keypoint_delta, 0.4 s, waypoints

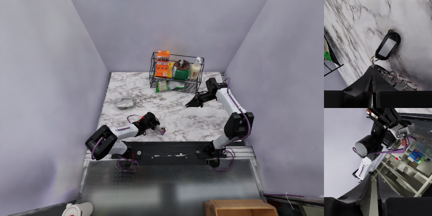R 173 717 423, -84 55 -5, 43 60 -67, 8. L -53 910 416, 49 69 53, -39 72 -58, 1. Camera 956, 1 87 49, 100 -1 0

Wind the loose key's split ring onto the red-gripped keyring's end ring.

R500500501502503496498497502 L503506512508500490504508486
